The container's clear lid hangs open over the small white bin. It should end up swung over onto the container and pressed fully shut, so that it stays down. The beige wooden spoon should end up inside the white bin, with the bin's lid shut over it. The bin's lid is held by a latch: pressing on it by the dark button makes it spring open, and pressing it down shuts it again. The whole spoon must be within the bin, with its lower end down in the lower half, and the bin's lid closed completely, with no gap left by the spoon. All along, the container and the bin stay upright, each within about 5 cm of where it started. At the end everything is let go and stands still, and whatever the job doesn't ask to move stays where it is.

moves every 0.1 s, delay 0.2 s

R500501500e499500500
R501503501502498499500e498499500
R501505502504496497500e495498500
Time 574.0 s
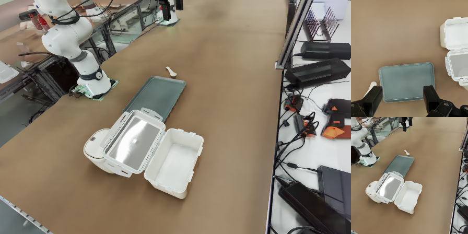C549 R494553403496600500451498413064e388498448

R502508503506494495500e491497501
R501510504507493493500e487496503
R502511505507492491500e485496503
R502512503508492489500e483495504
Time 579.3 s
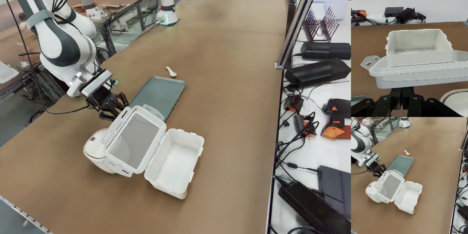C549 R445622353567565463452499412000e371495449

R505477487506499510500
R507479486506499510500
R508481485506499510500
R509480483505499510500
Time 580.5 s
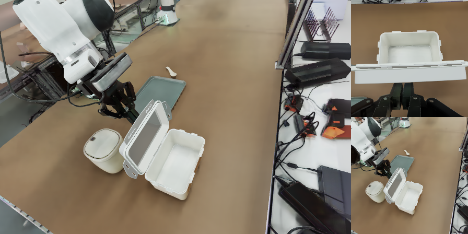C549 R459601335536592483457500410000e376497441

R523502485504499510500
R524503486504500510500
R523505487503500508500
R523505487502499507500
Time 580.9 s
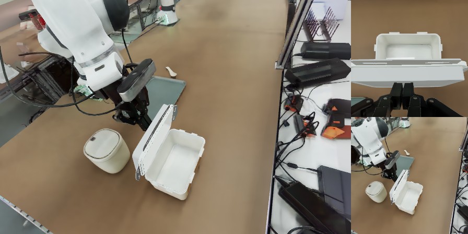C549 R469601329522597490459500409000e385502430

R522508488502500507500
R522509489503500507500
R523510488503499507500
R521511487502500507500
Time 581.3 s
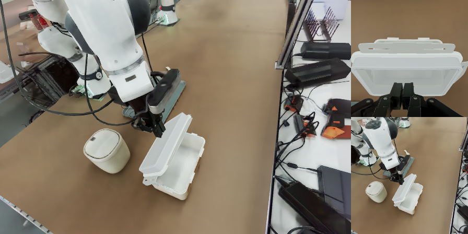C549 R479605325512599495460500408000e395511420

R520513489502500507500
R519513491502500506500
R511508493501500504500
R505508494
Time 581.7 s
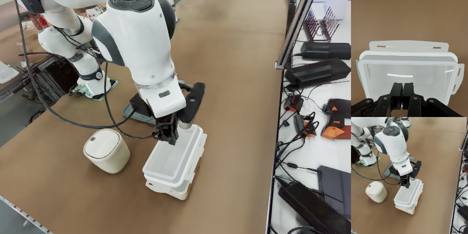C549 R488610321503600499461500408000e405523411

R503509497
R504512496
R505511496
R502505497
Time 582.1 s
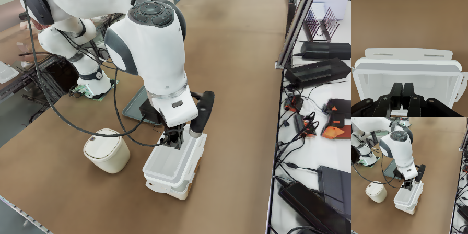C549 R491615320501600500462500408000e409530408

R501504498
R501507498
R501509498
R501510498
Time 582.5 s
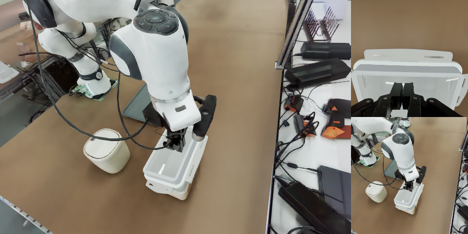C549 R492617319501600500462500408000e410532407

R501509498
R500507499
R500504499
hold
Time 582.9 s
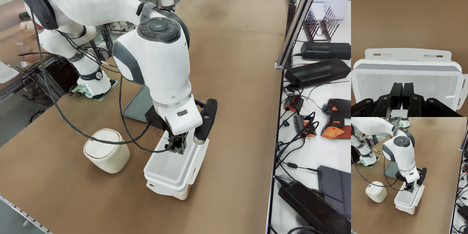C549 R492620319501600499462500408000e411533407

hold
hold
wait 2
R499504499501500501500
R500507499
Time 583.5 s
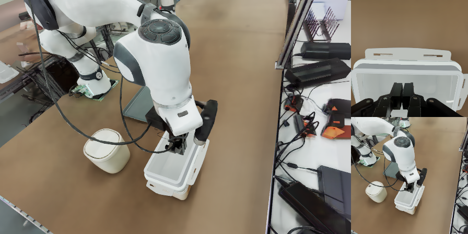C549 R492620318501600499461500408000e411534407

R500507500
R500505500
R500504500
R500504500500500501500
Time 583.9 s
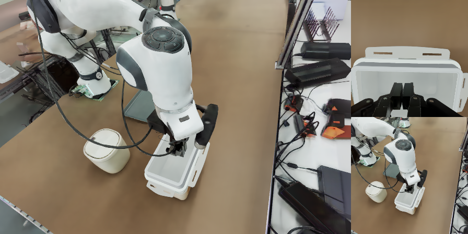C549 R492623318500600500461500408000e412536406

R501506500
R501505500
R500503500
R500504499
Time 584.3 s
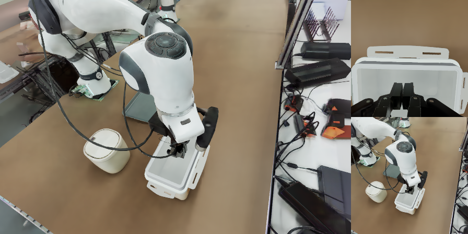C549 R492626318499600500461500408000e412536406

R500507499
R500509499
R500512499
R500500500
hold
R500500500
hold
R500487500
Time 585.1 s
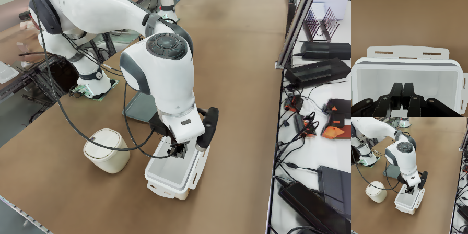C549 R493626318499600500461500408000e412536406

R500475500
R500465501
R500466502
R500483501
R499495500
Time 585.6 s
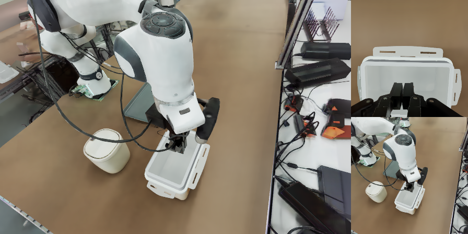C549 R493616318499600500461500408000e412535407

hold
hold
R501497501
R501498501
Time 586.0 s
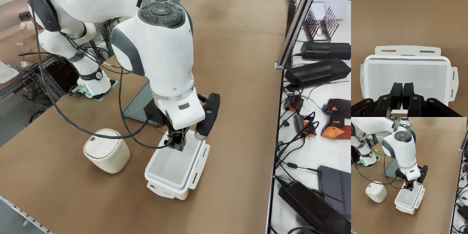C549 R492614318498600500461500408000e412535407

hold
hold
hold
R497499499e499499500
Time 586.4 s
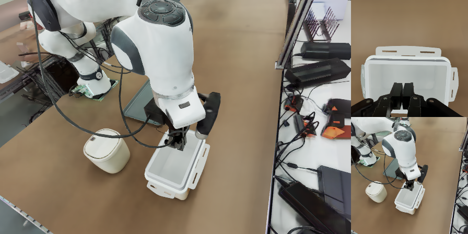C549 R493613318499600500461500408000e412534407

R491498497e495494500
R482496495e490488501
R473495493e485481503
R465495493e481476505
R459495494e477473508
R452495496e474470511
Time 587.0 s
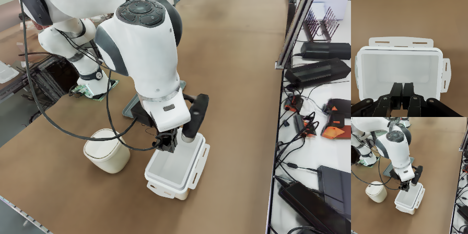C549 R484612316499600500461500408000e407529408

R447496499500501500500e471468514
R442497504e469467518
R440499508e468468522
R438501514499501499500e467469527
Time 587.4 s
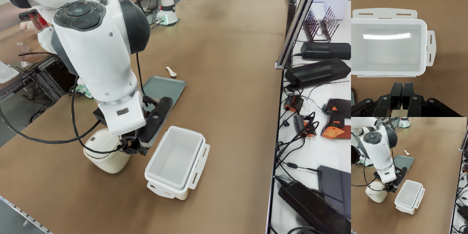C549 R462609315498600501460500408000e396517413

R438503518e468471530
R440506523e470475531
R444507525e473479532
R448508527e475482532
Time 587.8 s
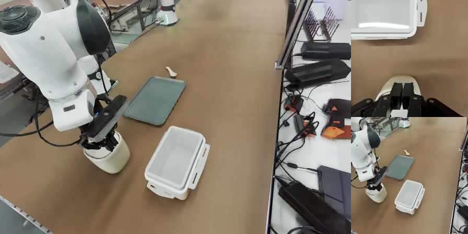C549 R435610321499600501459500409000e383505423

R453509528499501499500e478485531
R459509528e481488530
R466509526e485491526
R475508521e489494521
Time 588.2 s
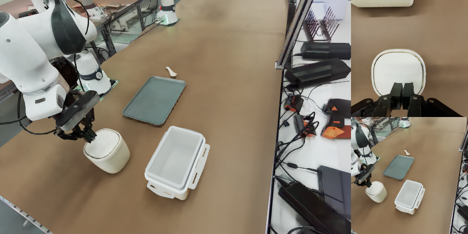C549 R413613333499600501458500409000e374498436

R482506515e492496515
R490504508e496498508
R497501502e499499503
hold
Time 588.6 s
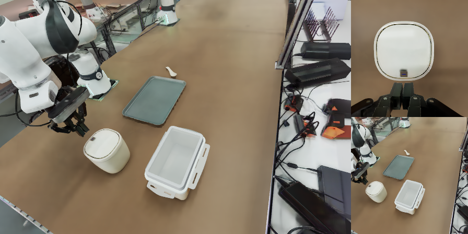C549 R403616341500600500458500409000e369495444

hold
hold
hold
R502502498
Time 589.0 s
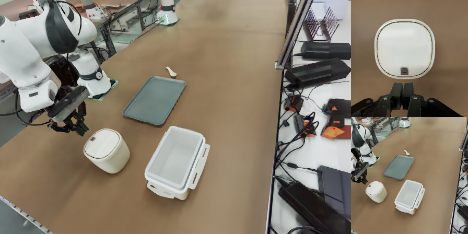C549 R403616341500600500458500409000e369495445

R504504498
R503504498
R503504498
R504504498
R504504498
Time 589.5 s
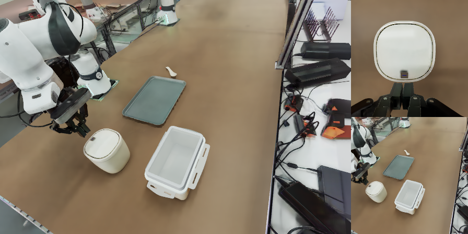C549 R404617341500600500458500409000e370496443

R505504498
R504504497
R504504498
R504504498
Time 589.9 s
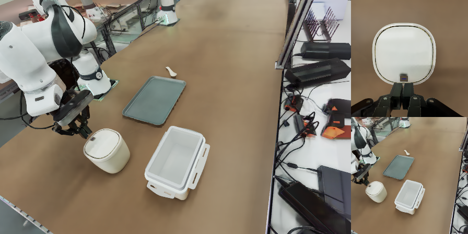C549 R405619340500600500458500409000e370496442

R505504498
R504503498
R504504498
R504504498
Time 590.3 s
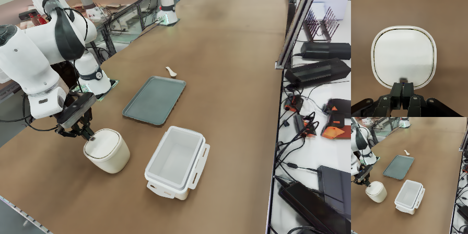C549 R407621339500600500458500409000e371496440

R504504498
R503504499
R502504499
R502505500
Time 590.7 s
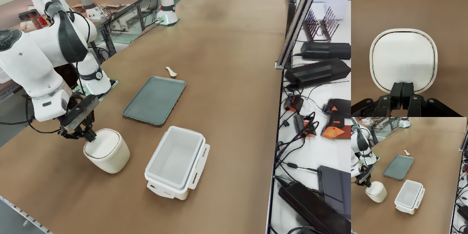C549 R408623339500600500458500409000e372497438

R502506499
R501506500
R501506500
R501507500
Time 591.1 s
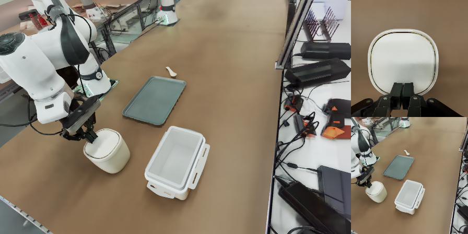C549 R408625338500600500458500409000e372497437

R501509500
R500500500
hold
hold
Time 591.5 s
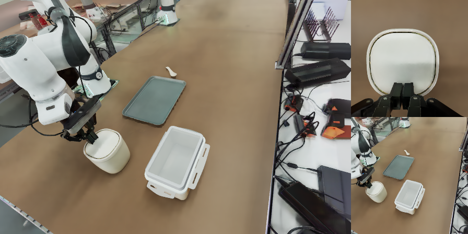C549 R409625338500600500458500409000e372497437

hold
R494491503
R487482506
R478466510500500500540
R474458513500500500540
R485449515500499500540
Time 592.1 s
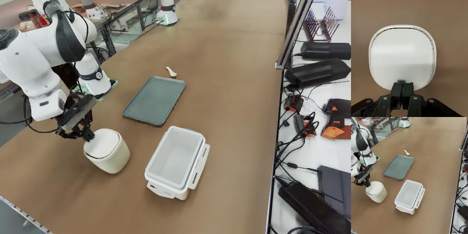C549 R405620339500600500458500409002e371496441

R497446516500499500540
R504445516500500500540
R502445516500500500540
R500469509501500501536
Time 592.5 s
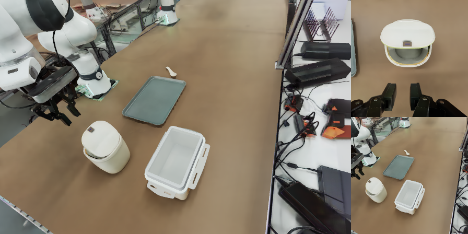C549 R400599345500600499458499409025e365494455

R501492503501500501529
R500508498500500500523
R500503498499500500516
R499497501500500500510
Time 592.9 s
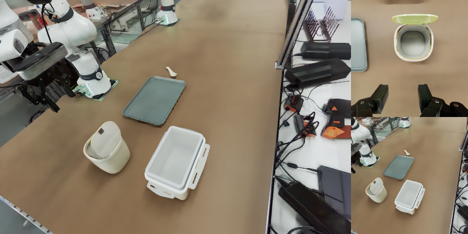C549 R401588349499600500458500409051e363494461

hold
hold
hold
hold
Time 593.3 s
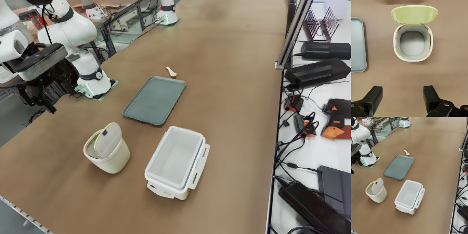C549 R401588349500600500458500409064e363494461

hold
R503501501500499500500e500500500
R512505503499495501500e500500499
R525510508499490503500e501500497
R537516514499486505500e503500494
R546519519499481505500e505500493
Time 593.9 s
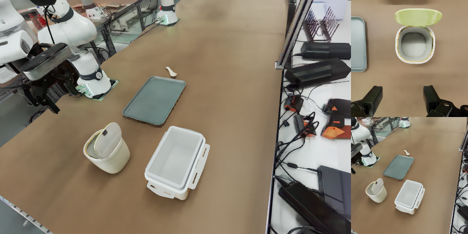C549 R404589350498600499464499407064e364494460

R553521525498477506500e506500493
R559524533497474507500e507500493
R564526543496471507500e509500493
R566528552496468506500e511501494
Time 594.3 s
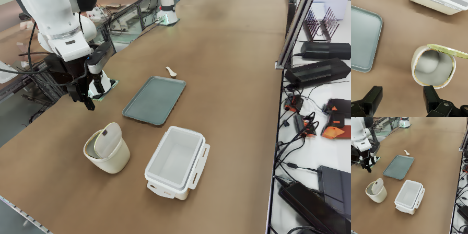C549 R425597359490599496495495400064e366494457

R564529561496466506500e513501496
R562529570495464506500e515501497
R558530579495463506500e517502499
R551530586495462505500e517502502
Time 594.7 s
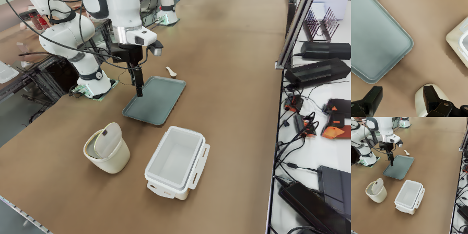C549 R454609383486598484546492412064e371494455

R541529591495462505500e517502506
R531529595496462504500e515502509
R520527596496463503500e513502511
R511526593497465503500e512502511
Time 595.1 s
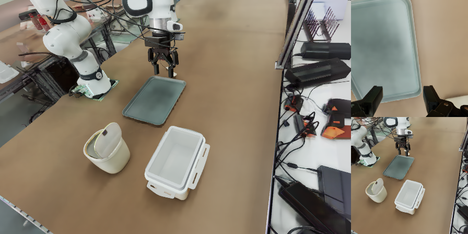C549 R475622422492595470589493454064e379495457

R501525589497467503500e511503512
R494523581497470502500e509503513
R488520571498473501500e506502513
R485516559498477501500e503502512
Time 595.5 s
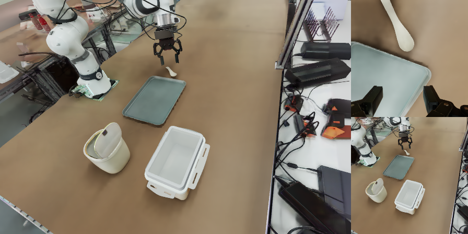C549 R479633463505593465600497507064e384496462

R486512546498482502500e503502511
R489509532499487501500e502502509
R494506517500493500500e501501505
R498502504e499500502
